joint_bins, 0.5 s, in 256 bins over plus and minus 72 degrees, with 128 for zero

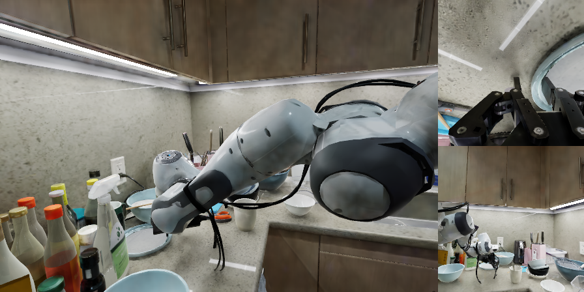R joints 28 69 -22 -57 3 145 42, 848 193 170, 43 -16 -89, 34 94 -1, 35. Camera 172 470 585, 79 -59 -16, -60 -80 -4

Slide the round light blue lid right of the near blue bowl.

128 127 128 128 128 128 128 99
